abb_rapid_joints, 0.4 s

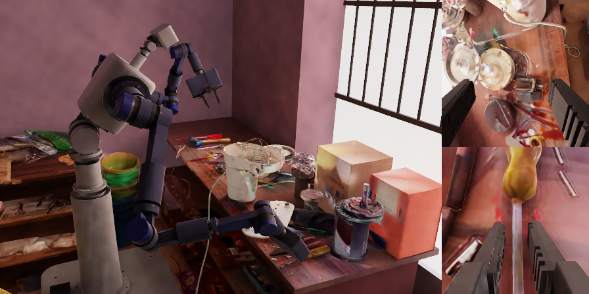R joints -75 50 129 -104 65 71 -30, 449 -650 22, 57 10 -82, 18 -98 0, 15. L joints -21 85 -46 -107 -64 110 21, 445 124 371, 26 -42 -87, -93 13 -35, 49. Camera -243 -1652 849, 36 87 -34, 93 -38 0
T_ROB_R: MoveAbsJ [-75.2,49.9,129.4,-103.8,65.0,70.9,-30.4], vmax, fine, tool0;
T_ROB_R: g_MoveTo 14.6;
T_ROB_L: MoveAbsJ [-21.0,84.8,-45.6,-107.4,-63.9,109.7,20.9], vmax, fine, tool0;
T_ROB_L: g_MoveTo 48.6;

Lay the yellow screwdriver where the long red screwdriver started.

T_ROB_R: MoveAbsJ [-75.4,49.7,130.2,-104.5,65.2,71.7,-29.9], vmax, fine, tool0;
T_ROB_R: g_MoveTo 26.7;
T_ROB_L: g_MoveTo 48.7;
